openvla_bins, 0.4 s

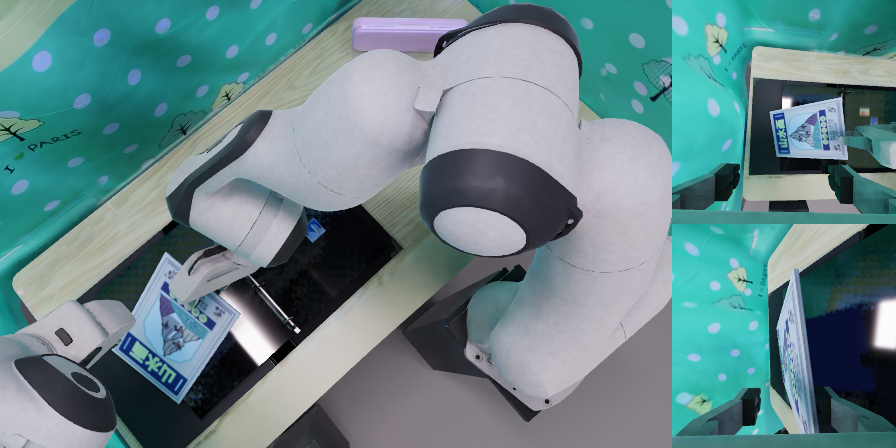R -210 115 948, -56 73 40, 41 -17 89, 43. L -328 184 783, 6 15 99, 72 -69 6, 75. Camera 1056, 0 -21 -98

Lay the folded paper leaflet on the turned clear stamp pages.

129 133 151 149 173 99 184 128 128 128 128 128 128 249
